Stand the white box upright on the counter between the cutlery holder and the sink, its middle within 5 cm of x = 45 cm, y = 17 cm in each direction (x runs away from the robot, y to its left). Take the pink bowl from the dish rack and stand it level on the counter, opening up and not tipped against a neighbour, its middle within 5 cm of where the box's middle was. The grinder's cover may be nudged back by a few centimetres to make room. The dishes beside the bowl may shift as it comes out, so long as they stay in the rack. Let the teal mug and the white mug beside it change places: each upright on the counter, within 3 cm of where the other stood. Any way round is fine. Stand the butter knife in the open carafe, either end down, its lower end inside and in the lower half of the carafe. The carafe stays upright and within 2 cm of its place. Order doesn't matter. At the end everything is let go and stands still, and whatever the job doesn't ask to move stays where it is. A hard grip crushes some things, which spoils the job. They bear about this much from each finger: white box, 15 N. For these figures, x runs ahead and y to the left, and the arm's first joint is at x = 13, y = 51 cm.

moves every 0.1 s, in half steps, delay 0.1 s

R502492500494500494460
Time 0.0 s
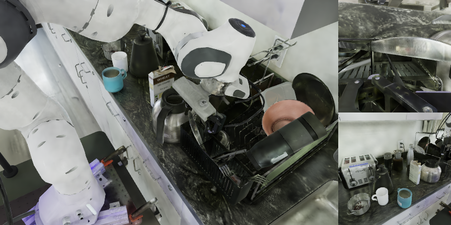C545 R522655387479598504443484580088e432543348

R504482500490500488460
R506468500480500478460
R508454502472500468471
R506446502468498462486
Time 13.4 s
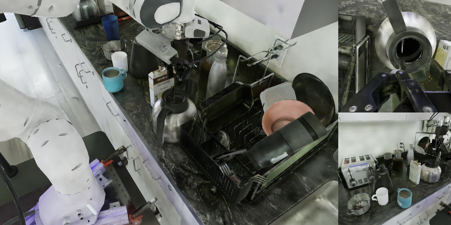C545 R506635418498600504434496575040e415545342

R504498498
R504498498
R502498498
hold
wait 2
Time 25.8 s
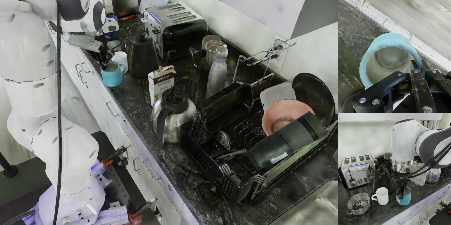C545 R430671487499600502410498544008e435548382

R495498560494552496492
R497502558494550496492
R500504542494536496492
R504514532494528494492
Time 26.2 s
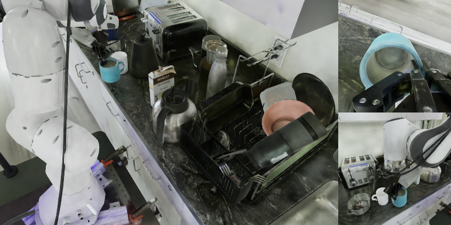C545 R429670495497600502424497565008e438551387

R506520522494522494492
R506522516494518492492
R506522514496516492492
R506516512496512492492
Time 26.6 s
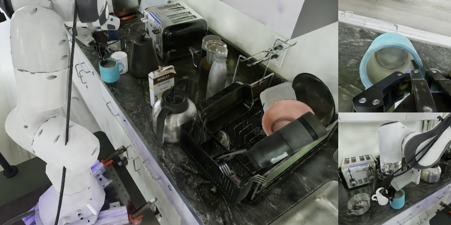C545 R428673498497600501431497572008e440553391

R506514510498508492492
R506514508498506492492
R506518508498504492492
R506518508498504492492
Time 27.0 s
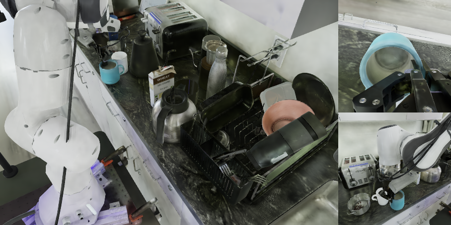C545 R428675499497600500433498574008e441555393

R506514508500502492492
R506508508500502492492
R506504508500502492492
R506502506500502492492
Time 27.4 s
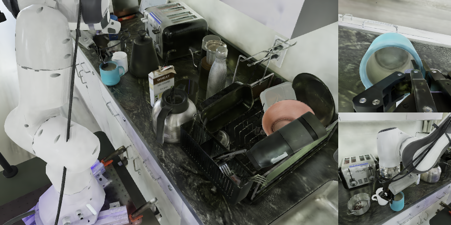C545 R428677499496600500433498574008e441555394

R506502506500502492532
R504502506500502492532
R502500504500502496532
R500502500498502498522
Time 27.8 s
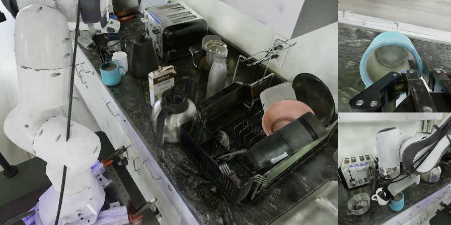C545 R429677500500600501434499575024e440555395

R502504496498502500510
R504506494
R502506494
R500504496
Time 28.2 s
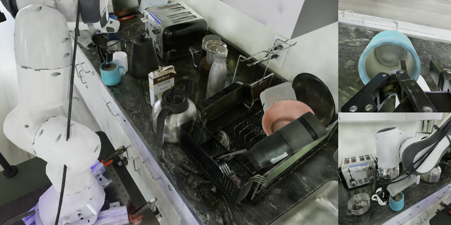C545 R429677500500600501434500575040e440555395

hold
hold
hold
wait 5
R498498498500500500491
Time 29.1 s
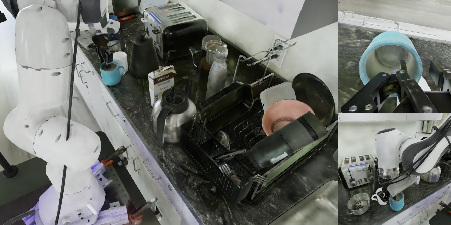C545 R429677500500600500434500576040e440556395

R498498498500498500491
R500498498500498500483
R500498498500500500491
R502496498500500500483
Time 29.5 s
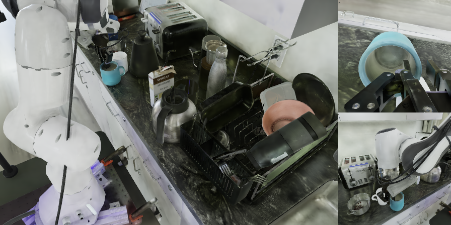C545 R429677500500600500434500575027e440556395

R502496500500500500490
R502496500500500500478
R502496498500500500486
R502484498500500500487
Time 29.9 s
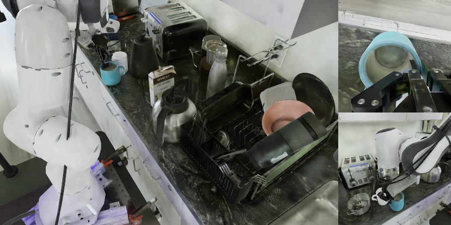C545 R429677500500600500434500575011e440556395

R502472500500500500492
R502462500500500500492
R500452500502500500492
R500458496
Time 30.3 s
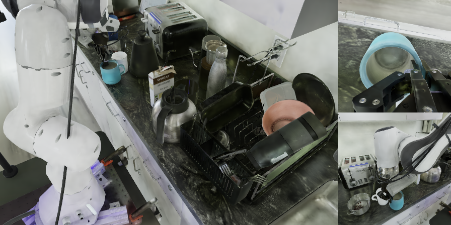C545 R429675500500600499434501575008e440556395

R500466494
R500476490
R500482490
R498486490
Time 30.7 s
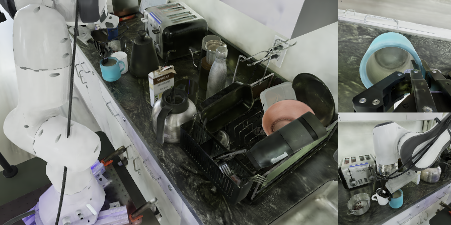C545 R429672501501600500434501575008e439555394

R498486490
R498486490
R498490490
R498494492
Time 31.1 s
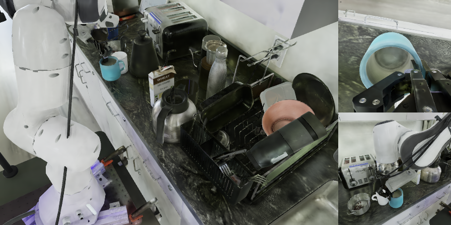C545 R429671501501600500435500576008e439554393

R500500494
R500502496
hold
R500502504
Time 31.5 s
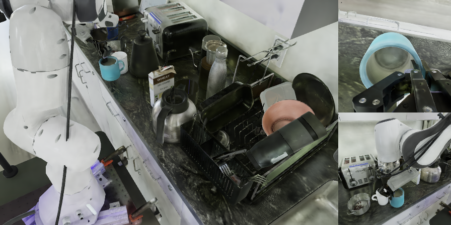C545 R429670499500600500434500575008e439554392

R500502506
R500500506
R498500506
R498500506
R498500506
R498500506
R494500512500508500492
R490500518500518500492
R482498530500534500492
R474498540500546500492
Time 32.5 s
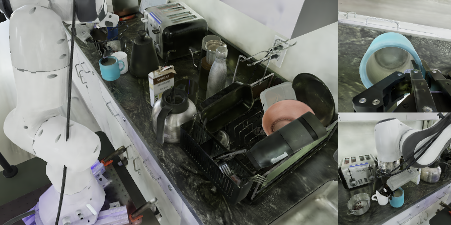C545 R429670500500600500437500578008e439554392

R468502548498552500492
R467506554496556500492
R473512556494558500492
R479516560494558500492
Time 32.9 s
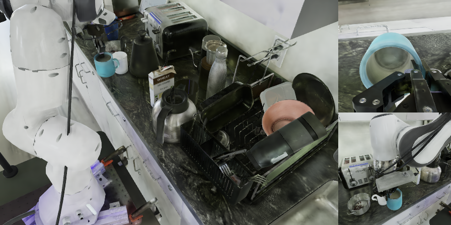C545 R425667505500600502458498591008e438555394

R485518562494558500492
R487518564494560500492
R491518566494560498492
R491518568494560498492
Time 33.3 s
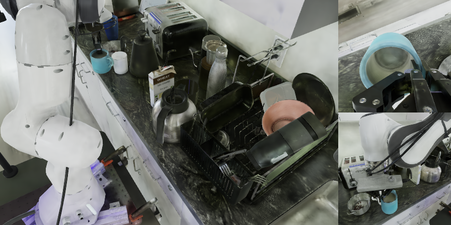C545 R422667512499600502486498599008e437558399

R495520570494560498492
R497524570494558498492
R499524554494542498492
R500536546494534498492
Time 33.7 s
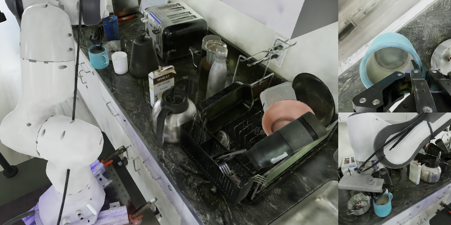C545 R421666520499600502514498599008e436562405

R500542538494528496492
R502546532494526496492
R500544528494522496492
R500538522494516496492
